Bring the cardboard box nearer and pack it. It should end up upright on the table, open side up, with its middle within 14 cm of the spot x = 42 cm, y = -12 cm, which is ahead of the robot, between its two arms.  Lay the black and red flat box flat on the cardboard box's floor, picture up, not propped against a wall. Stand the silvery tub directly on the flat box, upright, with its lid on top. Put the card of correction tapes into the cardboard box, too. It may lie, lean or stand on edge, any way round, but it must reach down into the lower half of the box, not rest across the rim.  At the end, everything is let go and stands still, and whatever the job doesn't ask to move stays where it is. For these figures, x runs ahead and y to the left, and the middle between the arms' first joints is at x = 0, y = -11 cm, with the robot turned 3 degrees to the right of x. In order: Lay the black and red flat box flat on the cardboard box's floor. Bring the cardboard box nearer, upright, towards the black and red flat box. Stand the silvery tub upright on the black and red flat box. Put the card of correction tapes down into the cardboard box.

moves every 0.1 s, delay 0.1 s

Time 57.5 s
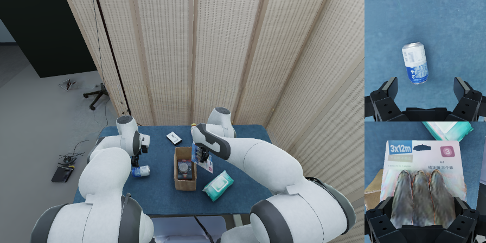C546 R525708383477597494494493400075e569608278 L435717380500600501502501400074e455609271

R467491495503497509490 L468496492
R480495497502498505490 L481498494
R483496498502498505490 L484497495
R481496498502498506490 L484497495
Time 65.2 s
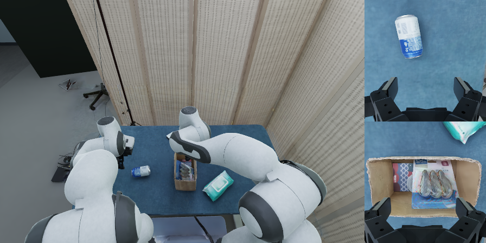C546 R508711387501600500502500400085e563608288 L419715376500600501502501400074e453609270

hold
hold
hold
hold
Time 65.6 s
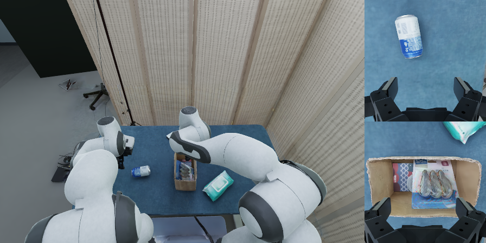C546 R508711387501600500502500400085e563608288 L419715376500600501502501400074e453609270

done
